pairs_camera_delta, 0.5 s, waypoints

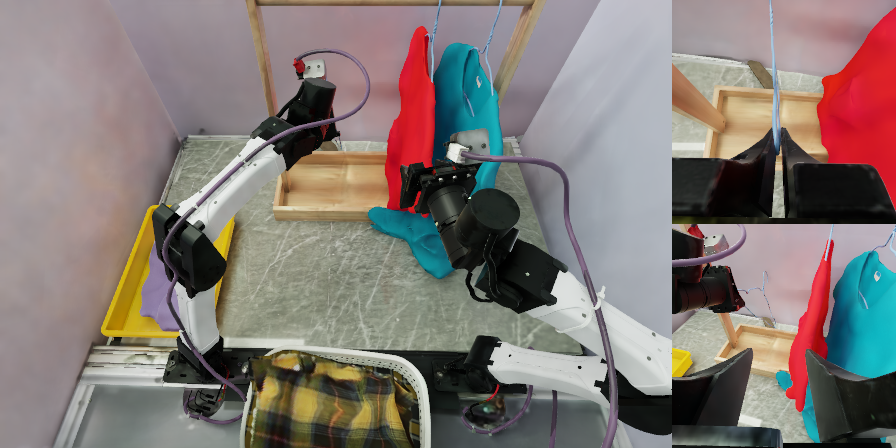R 146 -98 616, -20 -85 50, 98 -17 9, 60. L -26 -233 845, 10 -54 84, 98 -9 -17, 3. Camera 884, -2 -56 -83

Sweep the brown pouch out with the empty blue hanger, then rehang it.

R: position x=+0 y=+0 z=+0 rotation rx=+0.1 ry=-0.1 rz=+0.0 grip=+2 | L: position x=+4 y=+1 z=+5 rotation rx=+1.1 ry=-0.8 rz=-3.6 grip=-3
